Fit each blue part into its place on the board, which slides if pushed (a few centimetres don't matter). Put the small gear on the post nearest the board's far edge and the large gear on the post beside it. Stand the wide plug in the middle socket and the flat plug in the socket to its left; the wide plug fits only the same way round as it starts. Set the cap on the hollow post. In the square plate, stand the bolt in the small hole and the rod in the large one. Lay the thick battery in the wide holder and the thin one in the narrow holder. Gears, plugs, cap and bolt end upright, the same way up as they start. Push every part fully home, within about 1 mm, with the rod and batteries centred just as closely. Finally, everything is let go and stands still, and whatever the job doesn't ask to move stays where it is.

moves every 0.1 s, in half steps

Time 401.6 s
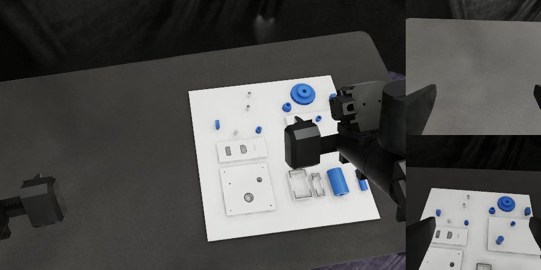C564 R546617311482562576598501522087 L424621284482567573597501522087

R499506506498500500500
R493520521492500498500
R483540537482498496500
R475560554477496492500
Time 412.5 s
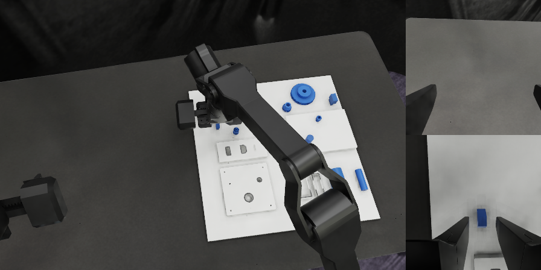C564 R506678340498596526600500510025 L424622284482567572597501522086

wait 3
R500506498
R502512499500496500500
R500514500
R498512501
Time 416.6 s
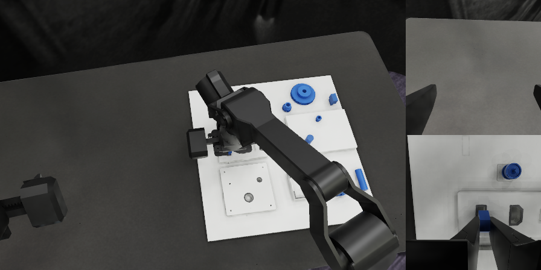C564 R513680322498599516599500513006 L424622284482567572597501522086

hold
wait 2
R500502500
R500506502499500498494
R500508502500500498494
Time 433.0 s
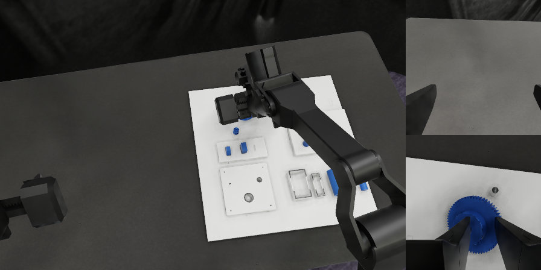C564 R526676351487586550597500525022 L424622284482567572597501522086

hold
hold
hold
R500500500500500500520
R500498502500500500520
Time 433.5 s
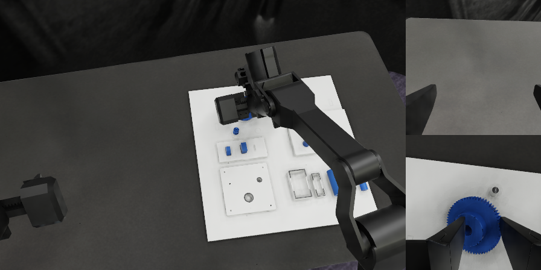C564 R526676352487586550597500525038 L424622284482567572597501522086

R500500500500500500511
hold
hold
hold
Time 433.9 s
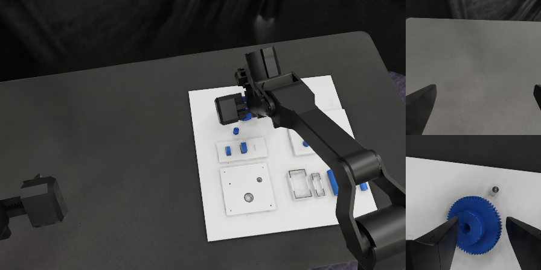C564 R526676351487586550597500525043 L424622284482567572597501522086

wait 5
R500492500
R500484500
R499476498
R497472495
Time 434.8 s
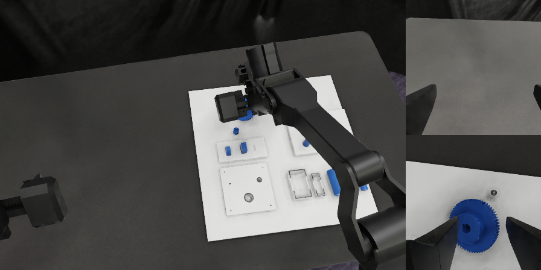C564 R526674351487586550597500525043 L424622284482567572597501522086

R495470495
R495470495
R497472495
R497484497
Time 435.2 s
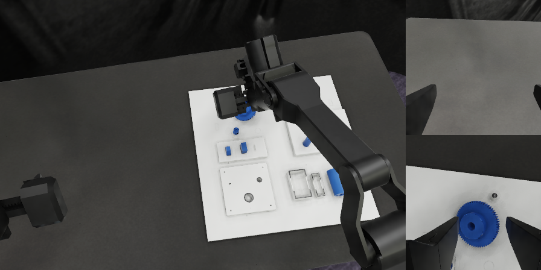C564 R525668350487585550597500525043 L424622284482567572597501522086

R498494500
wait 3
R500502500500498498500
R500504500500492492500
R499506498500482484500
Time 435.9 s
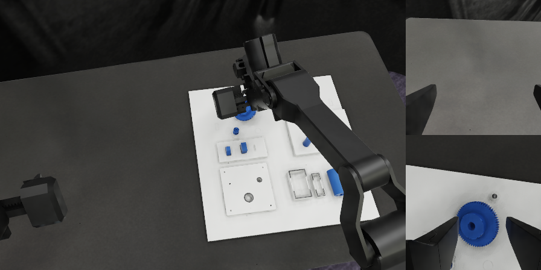C564 R524667350488586550596497528043 L424622284482567572597501522086

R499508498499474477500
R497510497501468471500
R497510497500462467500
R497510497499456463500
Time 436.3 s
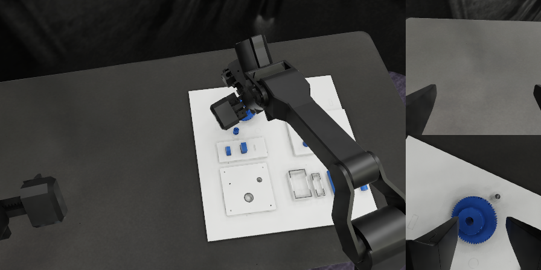C564 R524669350494588547584479550043 L424622284482567572597501522086

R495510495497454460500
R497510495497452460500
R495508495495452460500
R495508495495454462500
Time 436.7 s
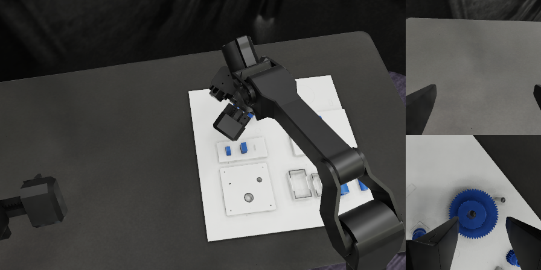C564 R523671348503590544555462575043 L424622284482567572597501522086

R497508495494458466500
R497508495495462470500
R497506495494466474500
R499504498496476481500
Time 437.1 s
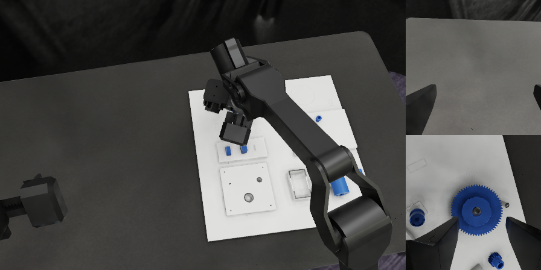C564 R522672347509590542526458587043 L424622284482567572597501522086

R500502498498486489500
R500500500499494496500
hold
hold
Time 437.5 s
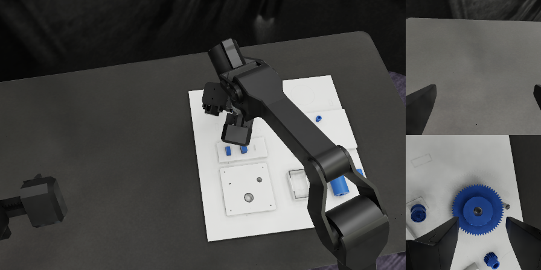C564 R522672347510591541521457588043 L424622284482567572597501522086

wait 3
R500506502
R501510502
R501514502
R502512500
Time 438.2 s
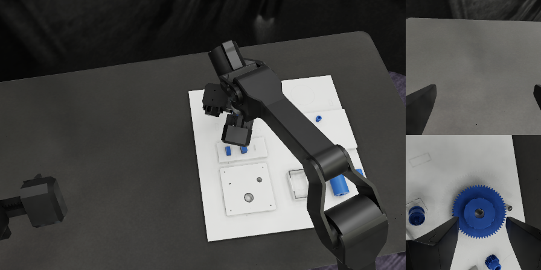C564 R522674348510591541521457588043 L424622284482567572597501522086

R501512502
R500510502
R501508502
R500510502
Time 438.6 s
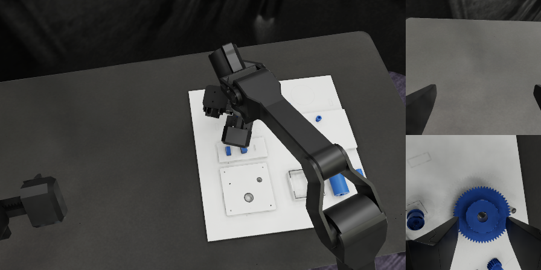C564 R522676348510591541521457588043 L424622284482567572597501522086

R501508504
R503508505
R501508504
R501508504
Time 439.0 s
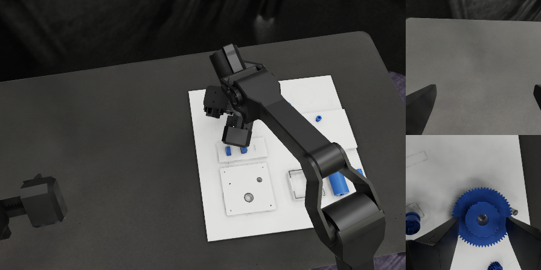C564 R523678349510591541521458588043 L424622284482567572597501522086

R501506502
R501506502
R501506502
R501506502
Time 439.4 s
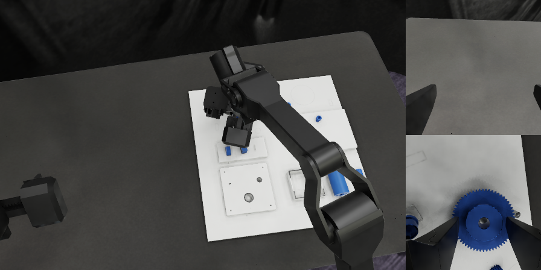C564 R523679349510591541521458588043 L424622284482567572597501522086

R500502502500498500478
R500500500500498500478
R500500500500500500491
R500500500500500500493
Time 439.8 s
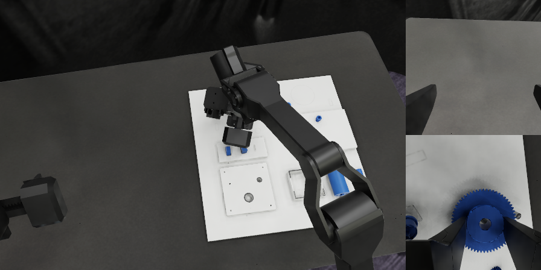C564 R523680349510591541520458588030 L424622284482567572597501522086

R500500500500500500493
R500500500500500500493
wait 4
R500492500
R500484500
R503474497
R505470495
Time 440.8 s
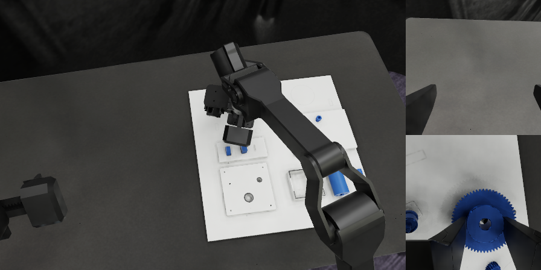C564 R523677349510591541520458588030 L424622284482567572597501522086

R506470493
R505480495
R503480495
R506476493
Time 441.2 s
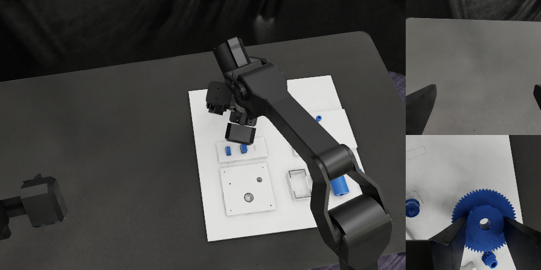C564 R524672348510591541520458588030 L424622284482567572597501522086

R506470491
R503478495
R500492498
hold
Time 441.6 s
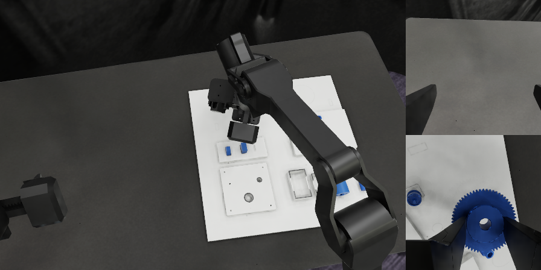C564 R525669347510591541520458588030 L424622284482567572597501522086

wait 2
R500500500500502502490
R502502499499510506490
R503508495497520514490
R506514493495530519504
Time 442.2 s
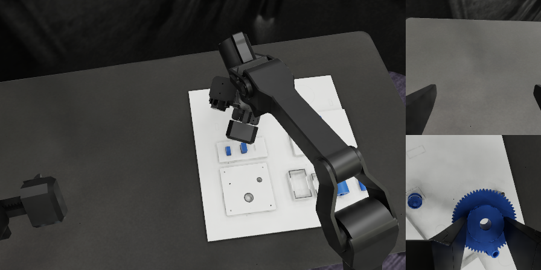C564 R525669347509591540527459587029 L424622284482567572597501522086

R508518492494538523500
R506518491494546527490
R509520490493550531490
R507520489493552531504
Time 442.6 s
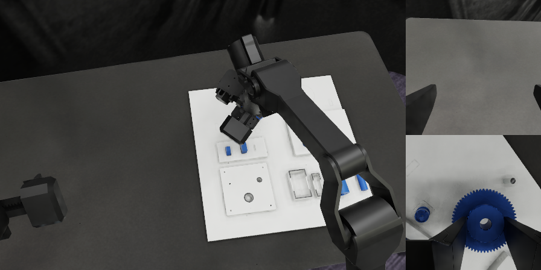C564 R527673345504594534559470575029 L424622284482567572597501522086

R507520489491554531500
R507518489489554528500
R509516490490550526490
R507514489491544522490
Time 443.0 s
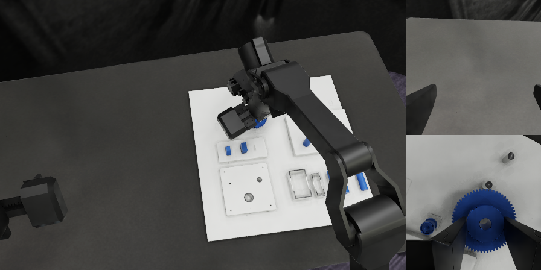C564 R528677343497596528586488549029 L424622284482567572597501522086

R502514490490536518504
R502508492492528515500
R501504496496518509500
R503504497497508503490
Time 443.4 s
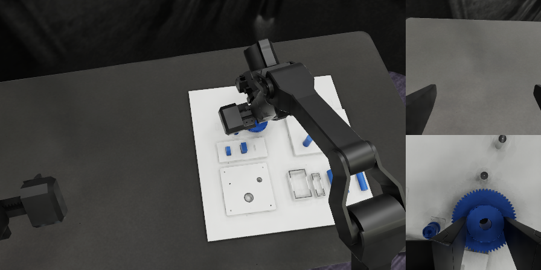C564 R529679341493597524595499530029 L424622284482567572597501522086

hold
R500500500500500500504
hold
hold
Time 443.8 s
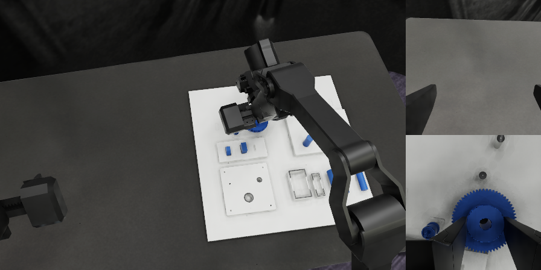C564 R529679341493597524595499530029 L424622284482567572597501522086

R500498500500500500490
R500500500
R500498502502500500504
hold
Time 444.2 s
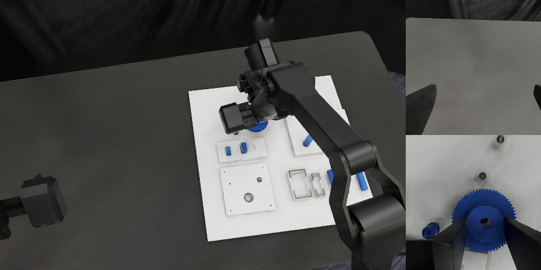C564 R529679341493597524595499530029 L424622284482567572597501522086

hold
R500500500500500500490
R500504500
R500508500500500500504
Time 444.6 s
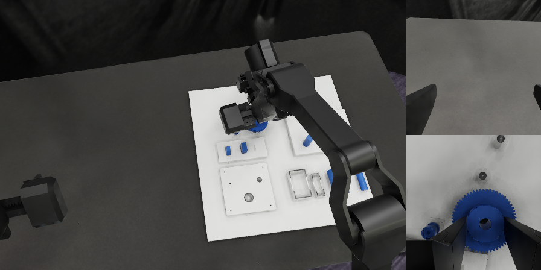C564 R529679341493597524595499530029 L424622284482567572597501522086

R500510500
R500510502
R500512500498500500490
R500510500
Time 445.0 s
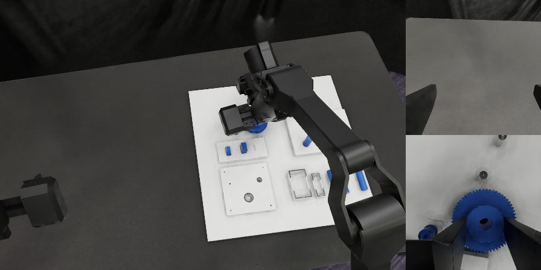C564 R529681341493597524595499530029 L424622284482567572597501522086

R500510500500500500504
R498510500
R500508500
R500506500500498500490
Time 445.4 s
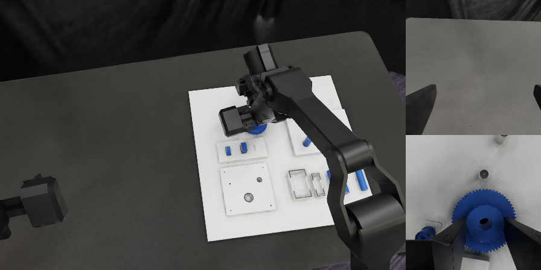C564 R529682341493597524595499530029 L424622284482567572597501522086

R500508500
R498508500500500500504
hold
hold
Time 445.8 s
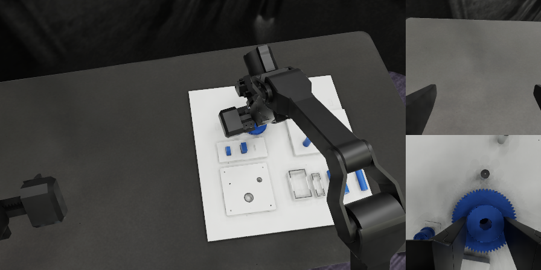C564 R529683342493597524595499531029 L424622284482567572597501522086

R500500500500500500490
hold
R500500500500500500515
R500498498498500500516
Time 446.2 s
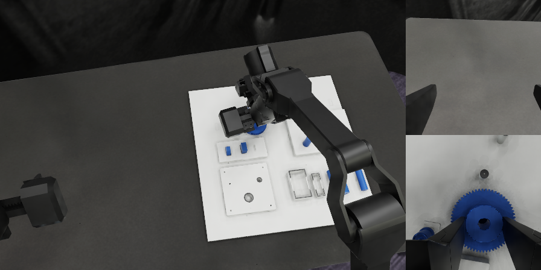C564 R529683341493597524595499531039 L424622284482567572597501522086

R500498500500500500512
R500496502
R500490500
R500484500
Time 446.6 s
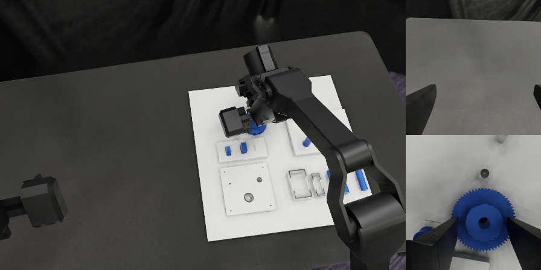C564 R529682341493597524595499531045 L424622284482567572597501522086

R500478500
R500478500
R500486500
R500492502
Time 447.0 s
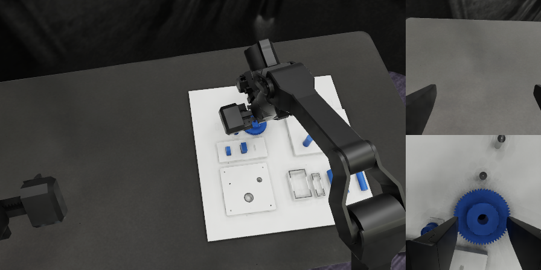C564 R529679341493597524595499531045 L424622284482567572597501522086

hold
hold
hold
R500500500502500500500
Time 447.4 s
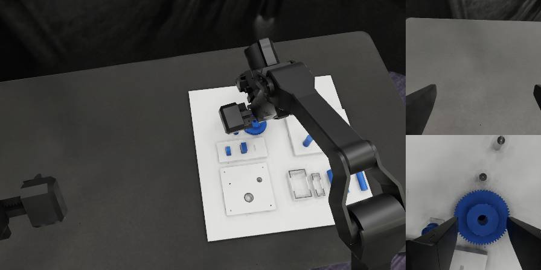C564 R529679342493597524595499531045 L424622284482567572597501522086

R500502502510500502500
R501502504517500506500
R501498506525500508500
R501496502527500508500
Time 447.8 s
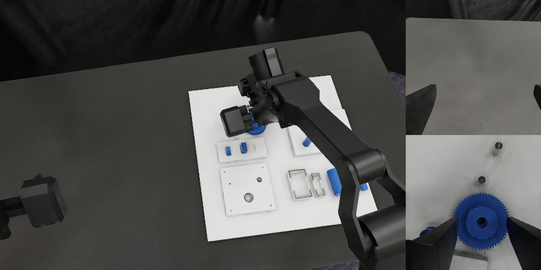C564 R529679342489593536595499530045 L424622284482567572597501522086

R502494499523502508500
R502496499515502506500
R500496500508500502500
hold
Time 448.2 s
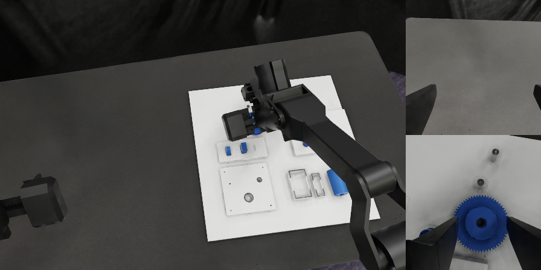C564 R529678342487589544595500530045 L424622284482567572597501522086

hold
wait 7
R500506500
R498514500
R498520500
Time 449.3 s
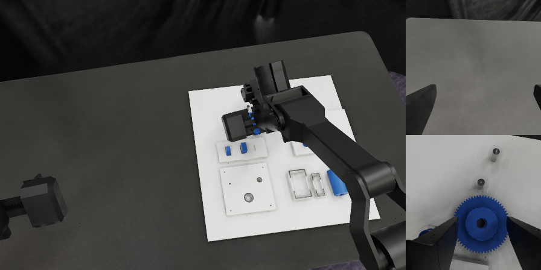C564 R529679342486588545595499530045 L424622284482567572597501522086

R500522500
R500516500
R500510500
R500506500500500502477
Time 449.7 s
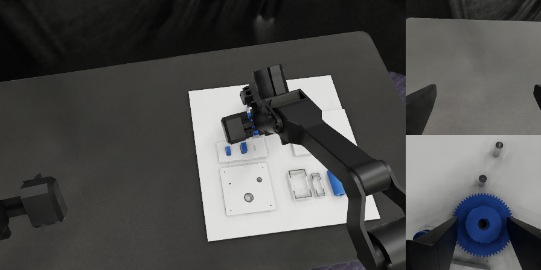C564 R529682342486588545595499530038 L424622284482567572597501522086

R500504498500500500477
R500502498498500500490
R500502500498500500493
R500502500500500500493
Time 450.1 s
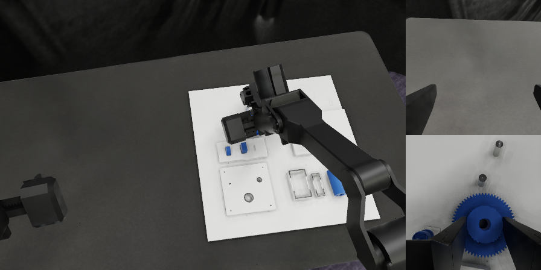C564 R529682342486588545595500530029 L424622284482567572597501522086

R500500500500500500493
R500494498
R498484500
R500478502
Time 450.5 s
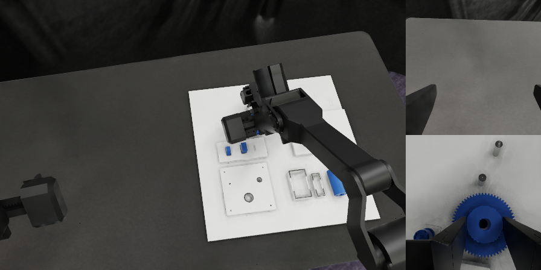C564 R529681342487589544595500530029 L424622284482567572597501522086

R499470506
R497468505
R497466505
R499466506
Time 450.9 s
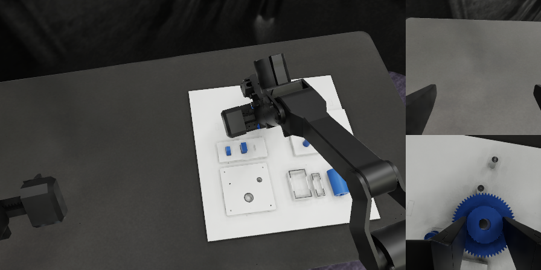C564 R529675343487589544595500530029 L424622284482567572597501522086

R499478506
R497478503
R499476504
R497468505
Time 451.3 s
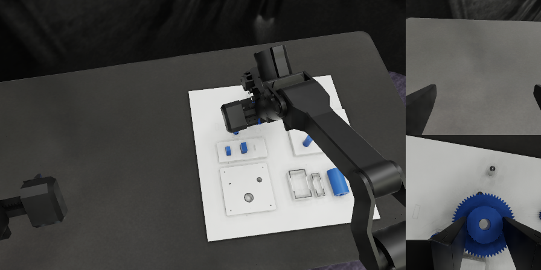C564 R529671344487589544595500530029 L424622284482567572597501522086

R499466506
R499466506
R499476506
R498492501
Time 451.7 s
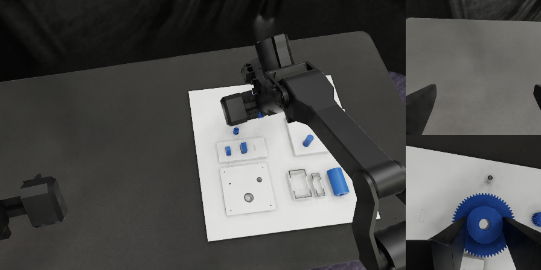C564 R528666345486589544595500530029 L424622284482567572597501522086

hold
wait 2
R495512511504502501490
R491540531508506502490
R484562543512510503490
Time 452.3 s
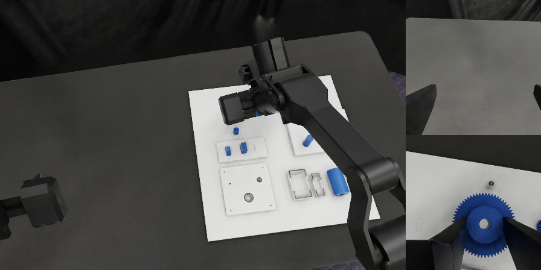C564 R527670348487587548596500528029 L424622284482567572597501522086

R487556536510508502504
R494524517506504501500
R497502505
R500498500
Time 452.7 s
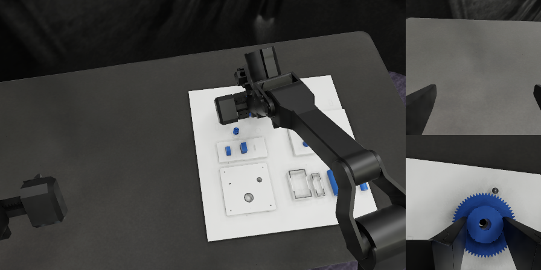C564 R526676352488585551597499525029 L424622284482567572597501522086

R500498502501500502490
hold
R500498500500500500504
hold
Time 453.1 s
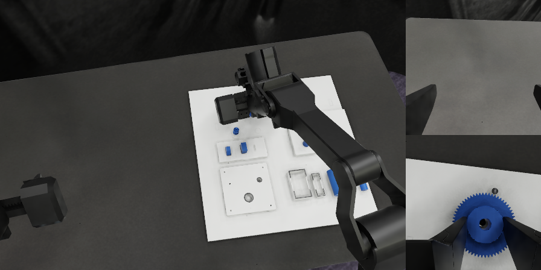C564 R526676352487585551597500525029 L424622284482567572597501522086

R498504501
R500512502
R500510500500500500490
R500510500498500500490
